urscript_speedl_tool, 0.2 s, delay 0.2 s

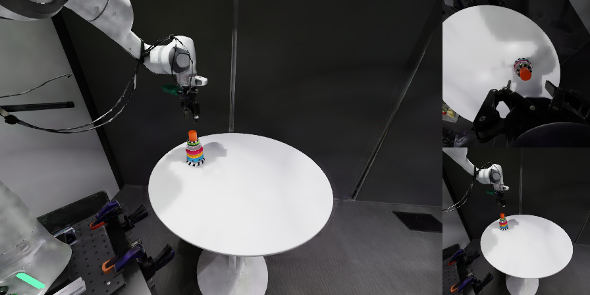R -150 291 786, 0 100 0, -61 0 80, 87. Camera 544, 0 49 87, 100 0 0

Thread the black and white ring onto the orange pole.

speedl(in_tool([0.000, 0.000, 0.000, 0.00, 0.00, 0.00]), a=5)
rq_move(1)
